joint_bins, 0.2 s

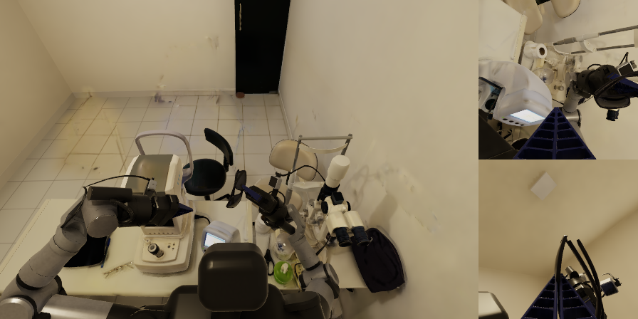R joints -38 -32 13 -102 -1 -52 33, 361 -61 553, 1 54 84, 74 56 -36, 5. L joints 66 112 119 -116 140 64 20, 317 121 487, 41 -67 -62, 17 -61 77, 0. Camera -102 -40 1178, 68 -1 -73, -3 -100 -1

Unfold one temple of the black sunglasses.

128 128 128 128 128 128 128 0 116 157 128 147 126 127 90 0
